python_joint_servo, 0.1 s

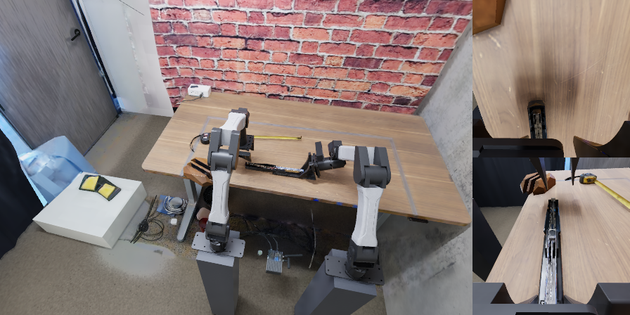R joints 8 129 86 -37 -65 -75, 407 -56 11, -5 91 -40, 100 3 -5, 34. L joints -1 116 97 -62 3 -89, 423 190 86, 15 -6 -99, 99 -3 16, 63. Camera -404 101 946, 67 13 -73, 19 -98 0
right.servo_j([0.138, 2.250, 1.503, -0.637, -1.143, -1.311])
right.gripper.move(0.034)
left.servo_j([-0.016, 2.029, 1.697, -1.083, 0.056, -1.559])
left.gripper.move(0.063)

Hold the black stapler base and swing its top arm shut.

right.servo_j([0.136, 2.266, 1.537, -0.631, -1.145, -1.314])
right.gripper.move(0.000)
left.servo_j([-0.007, 2.061, 1.709, -1.105, 0.064, -1.569])
